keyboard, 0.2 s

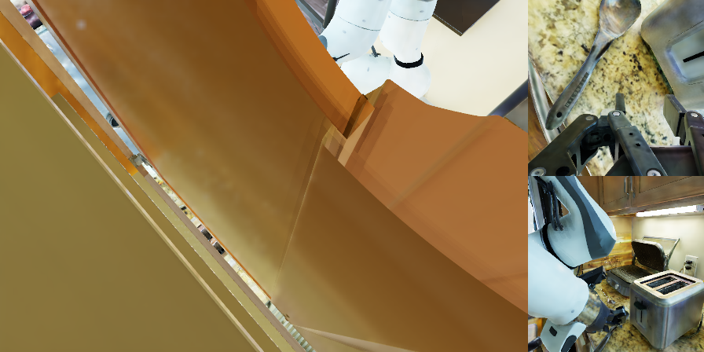R 54 1117 414, -21 78 -59, -90 -39 -20, 42. Camera 1484, 0 93 35, 100 0 0

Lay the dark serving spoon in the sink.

> d14 f4 w1 i1 e6 l4
